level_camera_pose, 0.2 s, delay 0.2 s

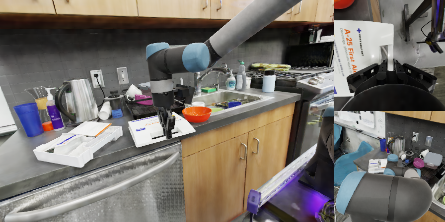R -20 253 530, 2 100 -4, 36 -4 -93, 18. Camera 287, -3 30 95, 100 9 0
R495563382502600496536496407018

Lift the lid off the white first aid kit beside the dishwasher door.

R495565382502600497536496407000
